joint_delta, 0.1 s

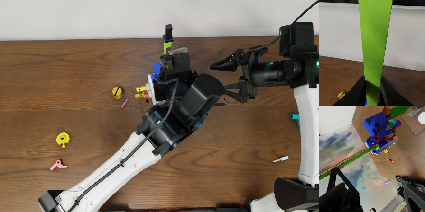R joints -1 99 117 -84 -54 49, 351 -120 373, 24 80 -54, -50 -38 -78, 69. L joints -52 95 99 -36 -59 -27, 381 12 402, 94 20 -26, 20 -98 -2, 16. Camera 50 42 932, 38 -1 -93, -3 -100 0

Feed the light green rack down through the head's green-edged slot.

R500500500500500500501 L499491491518497499484
